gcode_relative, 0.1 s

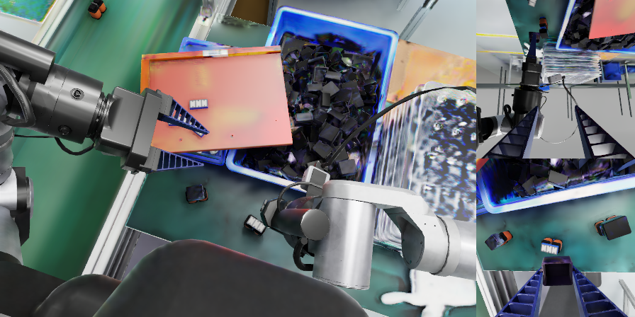R 253 -65 159, 17 20 -96, -11 -97 -22, 41. L 293 101 364, 14 -81 -57, 98 17 0, 53. Camera 143 -10 835, 30 10 -95, 30 -95 0

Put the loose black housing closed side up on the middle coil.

T1 G91 G1 X9.0 Y9.5 Z9.4 A3.3 B-0.3 C2.5 S29.0
T2 G91 G1 X0.0 Y0.0 Z0.0 A0.0 B0.0 C0.0 S53.0
